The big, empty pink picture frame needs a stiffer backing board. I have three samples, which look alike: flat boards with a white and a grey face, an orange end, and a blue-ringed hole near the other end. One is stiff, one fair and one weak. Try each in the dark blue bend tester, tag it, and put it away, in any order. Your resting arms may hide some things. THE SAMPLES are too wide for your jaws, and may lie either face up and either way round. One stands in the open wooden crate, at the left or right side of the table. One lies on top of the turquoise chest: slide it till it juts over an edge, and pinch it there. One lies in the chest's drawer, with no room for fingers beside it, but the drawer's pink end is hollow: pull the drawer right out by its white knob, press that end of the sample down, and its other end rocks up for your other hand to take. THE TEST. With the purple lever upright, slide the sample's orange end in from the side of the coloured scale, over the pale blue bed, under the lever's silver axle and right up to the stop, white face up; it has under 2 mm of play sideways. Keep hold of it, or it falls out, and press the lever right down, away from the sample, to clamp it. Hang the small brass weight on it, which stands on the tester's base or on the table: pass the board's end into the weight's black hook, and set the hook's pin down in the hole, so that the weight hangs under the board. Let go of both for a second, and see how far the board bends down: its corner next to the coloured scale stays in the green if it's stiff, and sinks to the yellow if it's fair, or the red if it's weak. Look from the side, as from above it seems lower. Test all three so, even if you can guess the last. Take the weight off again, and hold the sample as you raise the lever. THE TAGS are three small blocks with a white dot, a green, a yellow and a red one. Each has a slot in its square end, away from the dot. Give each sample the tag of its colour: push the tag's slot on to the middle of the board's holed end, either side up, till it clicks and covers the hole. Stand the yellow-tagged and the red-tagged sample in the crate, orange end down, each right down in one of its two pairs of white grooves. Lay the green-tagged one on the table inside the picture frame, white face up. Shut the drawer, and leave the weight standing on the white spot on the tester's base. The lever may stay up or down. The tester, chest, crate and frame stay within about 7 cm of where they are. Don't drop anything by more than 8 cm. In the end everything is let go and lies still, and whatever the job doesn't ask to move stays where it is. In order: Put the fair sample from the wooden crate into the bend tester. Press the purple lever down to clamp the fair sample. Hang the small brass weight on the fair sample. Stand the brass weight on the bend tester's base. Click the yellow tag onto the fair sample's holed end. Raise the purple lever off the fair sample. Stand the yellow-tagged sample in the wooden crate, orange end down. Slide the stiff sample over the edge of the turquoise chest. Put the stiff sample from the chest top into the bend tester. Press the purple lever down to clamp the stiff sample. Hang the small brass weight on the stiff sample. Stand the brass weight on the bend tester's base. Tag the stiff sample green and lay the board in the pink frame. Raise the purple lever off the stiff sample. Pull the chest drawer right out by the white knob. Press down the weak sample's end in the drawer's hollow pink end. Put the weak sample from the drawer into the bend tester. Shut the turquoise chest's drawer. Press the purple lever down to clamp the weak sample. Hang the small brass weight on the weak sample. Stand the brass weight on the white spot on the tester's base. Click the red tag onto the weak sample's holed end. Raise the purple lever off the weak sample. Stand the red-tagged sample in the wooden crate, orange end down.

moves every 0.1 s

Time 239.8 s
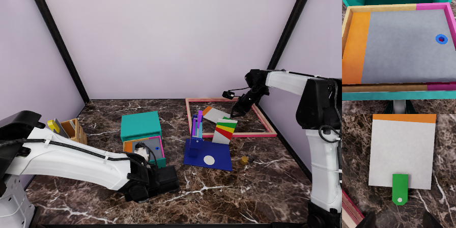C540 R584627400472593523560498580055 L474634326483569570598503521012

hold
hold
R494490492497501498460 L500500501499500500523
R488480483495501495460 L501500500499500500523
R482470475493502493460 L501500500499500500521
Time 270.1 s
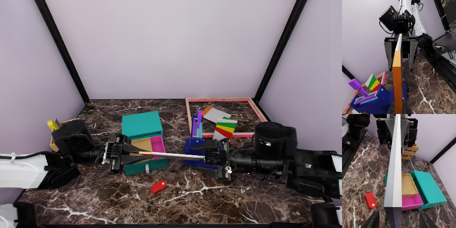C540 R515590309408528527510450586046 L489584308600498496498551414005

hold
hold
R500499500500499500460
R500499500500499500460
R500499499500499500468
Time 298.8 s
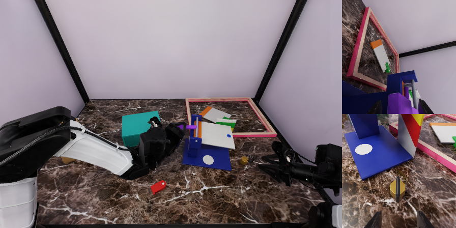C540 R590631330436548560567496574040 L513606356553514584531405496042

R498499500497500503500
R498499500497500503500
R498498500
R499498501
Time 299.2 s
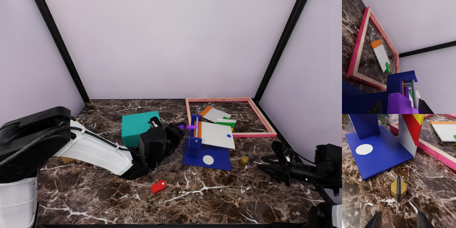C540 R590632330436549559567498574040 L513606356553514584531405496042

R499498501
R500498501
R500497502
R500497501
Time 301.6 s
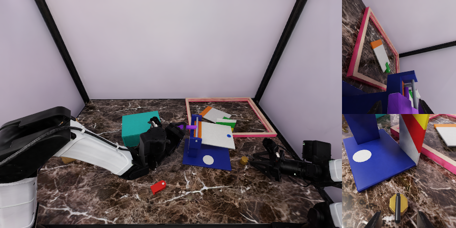C540 R584634335434547558566500575040 L513606356553514584531405496042

R501504498
R501502500
hold
hold
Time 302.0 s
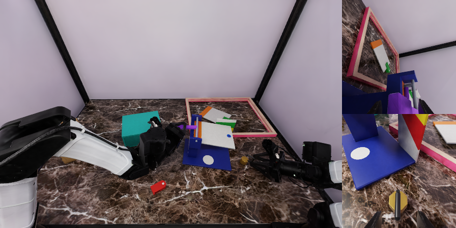C540 R585635335435548559567499574040 L513606356553514584531405496042

hold
hold
R499500499500499500460
R499500499500499500460
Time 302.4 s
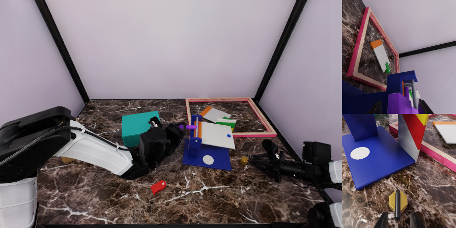C540 R585635335435548559567499574015 L513606356553514584531405496042

R500500499500499500476
hold
R499500499499500500495
R499500499499500500495
R499484502500498500495
R498468505501496500495
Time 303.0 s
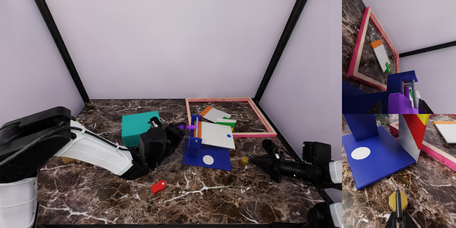C540 R584634334435549558567500575006 L513606356553514584531405496042

R492458511501489500495
R487452518503482500495
R481456517501477501495
R477460512500475502495
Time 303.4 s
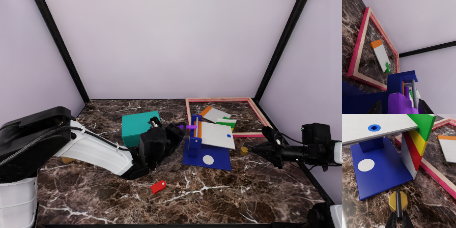C540 R582623340429551549555498583006 L513606356553514584531405496042

R475461508500474504495
R475460508501474505495
R477467504502478505495
R479474500502482505495
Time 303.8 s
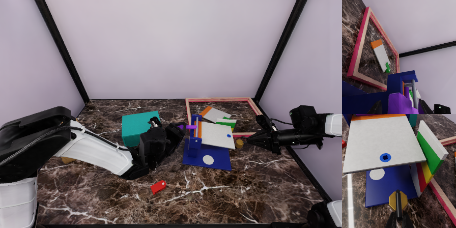C540 R576615344420552531536499593006 L513606356553514584531405496042

R482480496502486505495
R487483498502490505495
R489482502503491505495
R489481504503492505495
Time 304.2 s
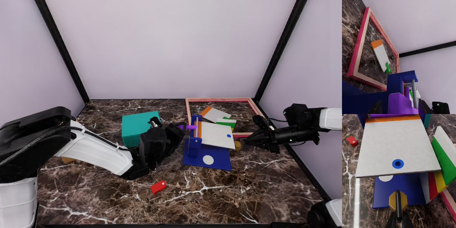C540 R573615343418553522526501596006 L513606356553514584531405496042

R488480505503491505495
R488481506503491505495
R491482505503493505495
R493484504503496506495
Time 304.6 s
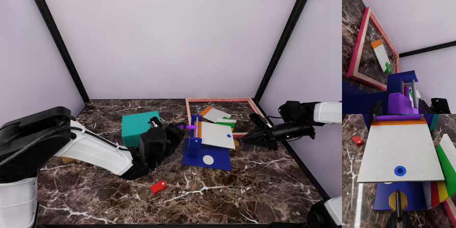C540 R571614344417553516520501598006 L513606356553514584531405496042

R495484503503498506495
R495484503504498506495
R495484504504499506495
R495484504504499506495
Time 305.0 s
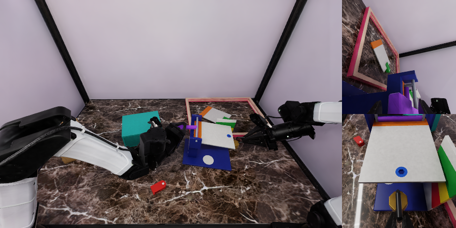C540 R571613343416552516519501598006 L513606356553514584531405496042

R496485504503499505495
R497487504503499504495
R498491502502499502495
R499496500
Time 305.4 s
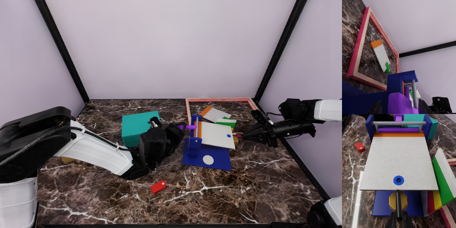C540 R570610345414549516518499598006 L513606356553514584531405496042

hold
hold
hold
hold
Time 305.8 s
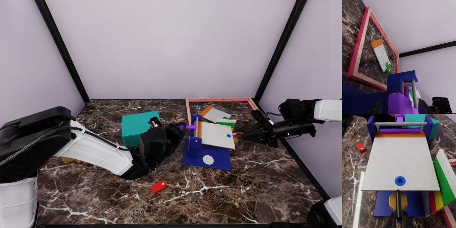C540 R570610344414548516518500598006 L513606356553514584531405496042

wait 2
R497502500501502499495
R494504500501504499495
R491504502501505499495
R492507501499506499495
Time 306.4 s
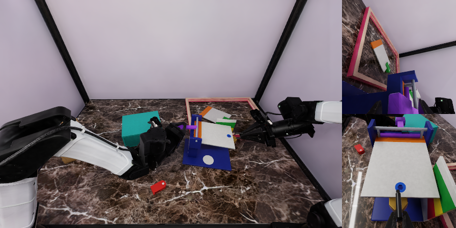C540 R567608344414548518518496598006 L513606356553514584531405496042

R495509503497506499495
R496509504497505499495
R496508504497505499495
R494508503497504499495
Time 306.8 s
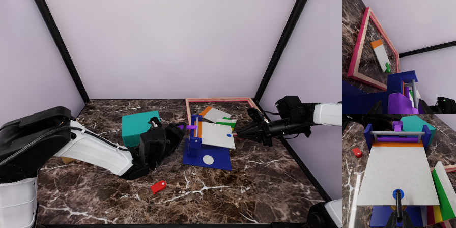C540 R565608345414547519520497598006 L513606356553514584531405496042

R495508502497503498495
R497508501498503499495
R497506501
R497505501
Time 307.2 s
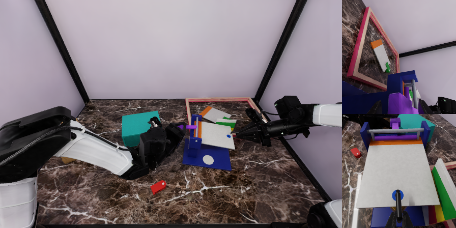C540 R565609346415548520522500597006 L513606356553514584531405496042

R497505501
R497504501
R497503501
R498501501
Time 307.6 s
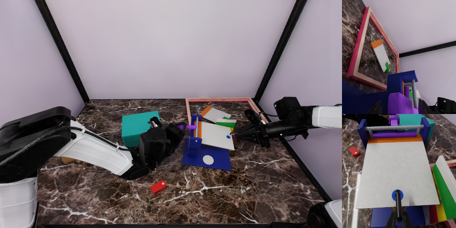C540 R565610346415549521523500597006 L513606356553514584531405496042

R498499501
R499498501
R499498501
R499497501
R500498501
R501499500501499500495
R502500500
R503500500500500500495
R503500500
R503500500
R502500500
R502500500
R502500500
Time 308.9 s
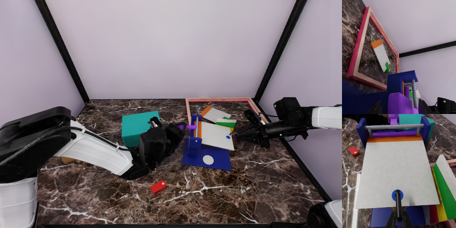C540 R564611346415549521524500597006 L513606356553514584531405496042

R502500500
R502500500
R502500500
hold
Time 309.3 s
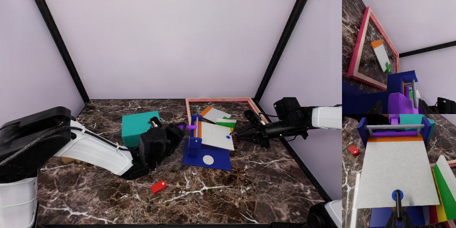C540 R564611346415549521523499597006 L513606356553514584531405496042

R502500499
R504500498
R505501499
R507502500
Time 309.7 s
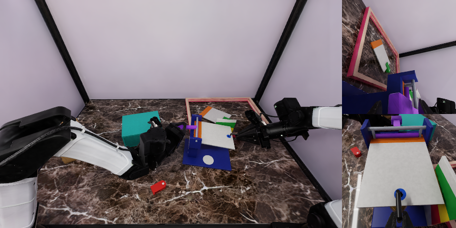C540 R565610345414548520522500597006 L513606356553514584531405496042

R506502501
R504501502
R503501502
R503501503
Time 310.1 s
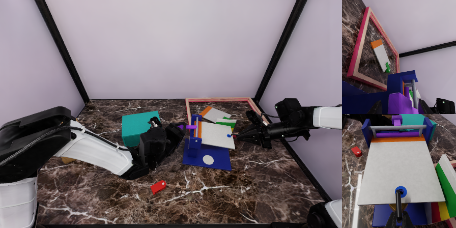C540 R565610344414548520522500597006 L513606356553514584531405496042

R503501503
R503501503
R502502502
R501503501
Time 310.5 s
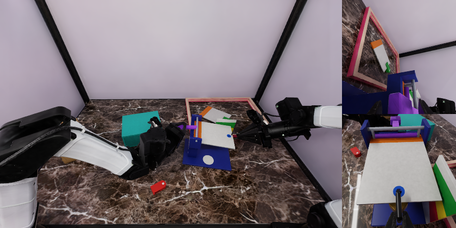C540 R566610345415548520523500597006 L513606356553514584531405496042

R501504501
R501503501
R501503501
hold
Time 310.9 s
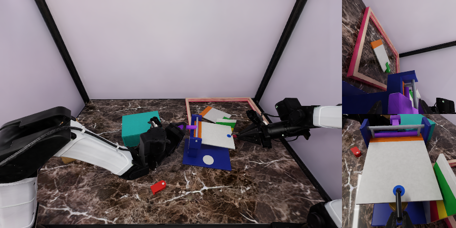C540 R566610345415548520523500597006 L513606356553514584531405496042

hold
R499501501
R496501502
R493501502
R491500503
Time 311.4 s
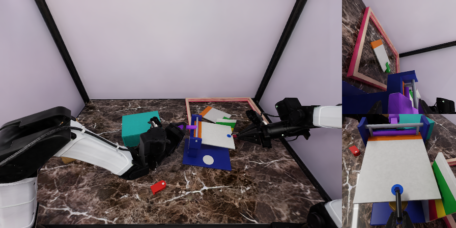C540 R566611346415549521523500597006 L513606356553514584531405496042

R492500502
R493500500
R495501500
R496501499
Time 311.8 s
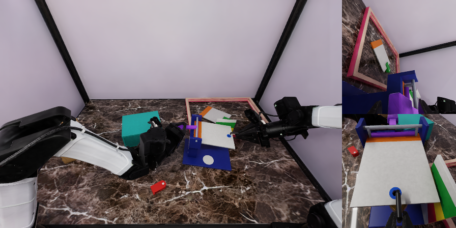C540 R565610346415549521524499597006 L513606356553514584531405496042

R496501499
R496501498
R496501498
R498501498
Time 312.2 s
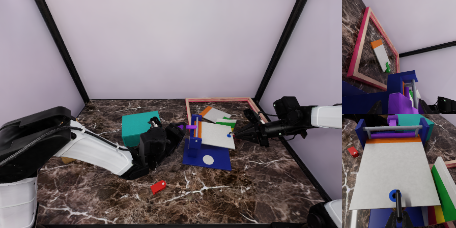C540 R564610347415549521523499597006 L513606356553514584531405496042

R499502498
R500502498
R500502497
R500502497
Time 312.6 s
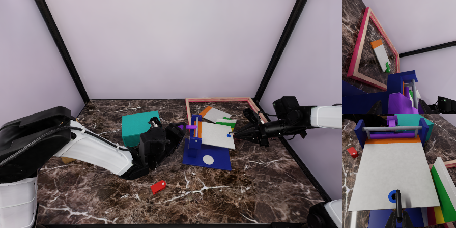C540 R564610347415549521524499597006 L513606356553514584531405496042

R500502497
hold
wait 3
R499499499
R499498498
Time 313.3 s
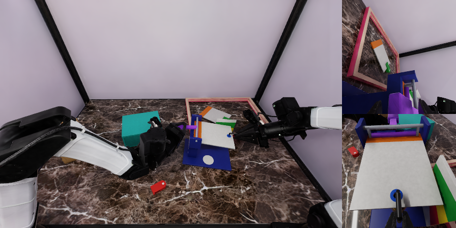C540 R564611346415549521524500597006 L513606356553514584531405496042

R498501498
R499504499
R499507501501500500495
R500508502
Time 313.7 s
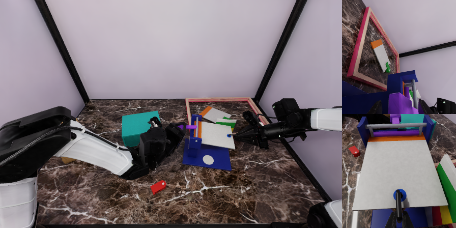C540 R563612345415549521523499597006 L513606356553514584531405496042

R500506503
R500505503
R500504503
R500504502
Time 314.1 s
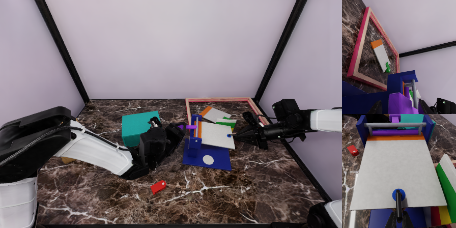C540 R563612345415549521523498597006 L513606356553514584531405496042

R500504501
R500504501
R500504501
R500504501
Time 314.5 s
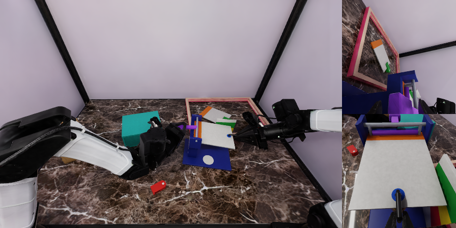C540 R563613346415549521523498597006 L513606356553514584531405496042

R500503501
hold
hold
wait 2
R499506500
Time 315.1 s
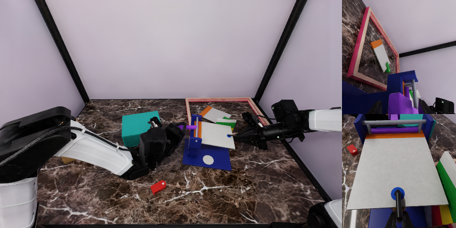C540 R563613346415549521523499597006 L513606356553514584531405496042

R498513501
R498513500
R498515500
R497512501
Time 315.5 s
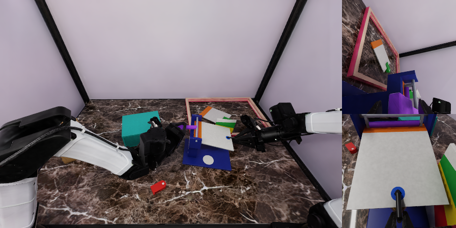C540 R563617346415549521523499597006 L513606356553514584531405496042

R497513501
R498510501
R497508501
R497508501
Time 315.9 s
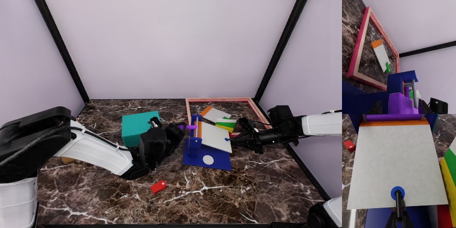C540 R562620346415549521523499597006 L513606356553514584531405496042

R496509501
R496510501
R496509501
R497505501
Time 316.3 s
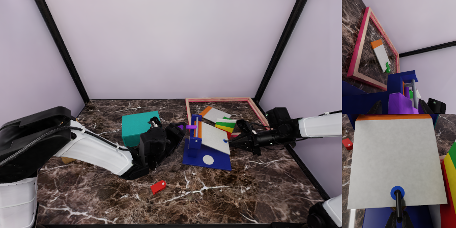C540 R562623346415549521524500597006 L513606356553514584531405496042

R498503501
hold
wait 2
R499501500501499500540
R499500500501500500540
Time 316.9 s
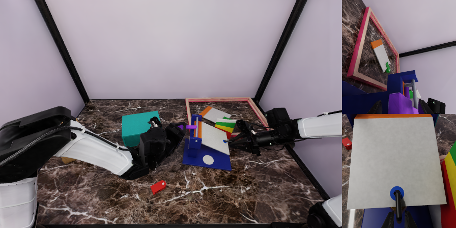C540 R561623346415549521523499597027 L513606356553514584531405496042

R499500500500500500533
hold
R502502498
R502502498
R502502498
R504500497
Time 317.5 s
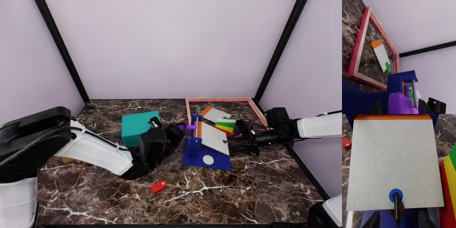C540 R561623347415548521523498597045 L513606356553514584531405496042

R506499497
R508497496
R510495498
R509494500
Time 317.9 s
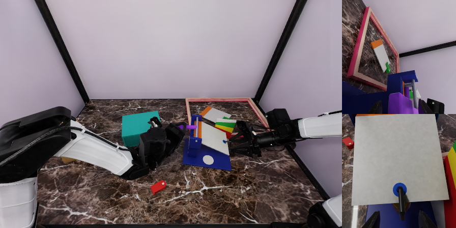C540 R562624345416550520524502597045 L513606356553514584531405496042

R506492501503499501500
R503491503504498501500
R502490504505499501500
R502490505505499501500
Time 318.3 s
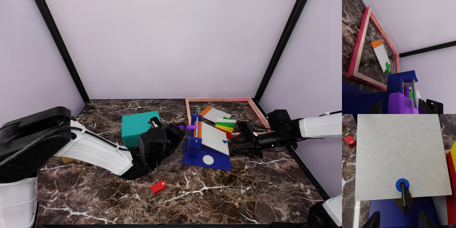C540 R563624344416550519524503597045 L513606356553514584531405496042

R502490506505499501500
R502490505504499501500
R501491505504499501500
R500492504503499501500
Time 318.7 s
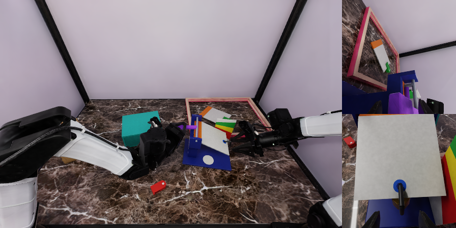C540 R564623345415549520523500597045 L513606356553514584531405496042

R500495502
R500497501
hold
hold
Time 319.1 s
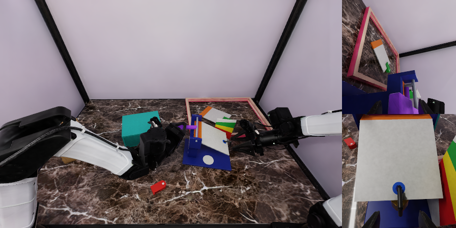C540 R563622345415548520522499598045 L513606356553514584531405496042

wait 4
R498502501499499497500
R495503502499497495500
R493505502499495493500
R492510501498494491500
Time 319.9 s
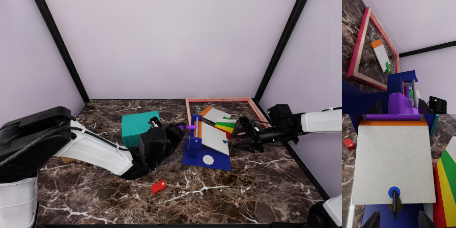C540 R563619347415549519520497598045 L513606356553514584531405496042

R493515497497495492500
R497517495495497493500
R499517494495499495500
R500515495496499495500
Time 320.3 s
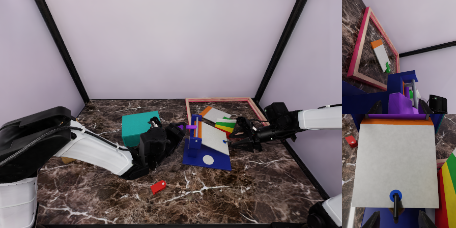C540 R562620347416552516518497598045 L513606356553514584531405496042

R499514497497499496500
R499514497497499496500
R499512498498499497500
R499507498
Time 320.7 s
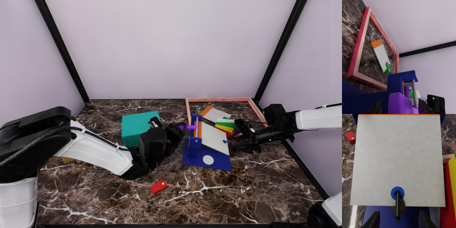C540 R562622346417554515517499599045 L513606356553514584531405496042

R500503499
hold
hold
hold
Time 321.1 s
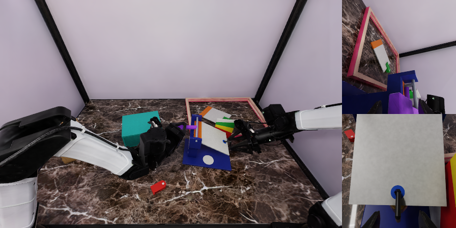C540 R562623346418555515516499599045 L513606356553514584531405496042

R500500499499500500460
R500500499499500500460
R500500499499500500470
R500500500500500500495
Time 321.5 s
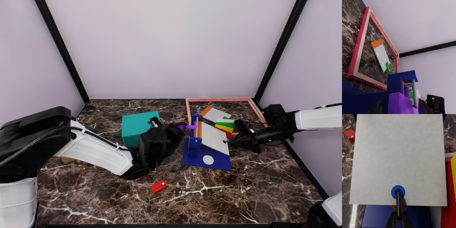C540 R562623346418555514516499599006 L513606356553514584531405496042

R500500500500500500495
R500500500500500500495
R503491500501501504495
R507482501502501507495
R508474500502501508495
R508467499503501509495
R507465499503500506495
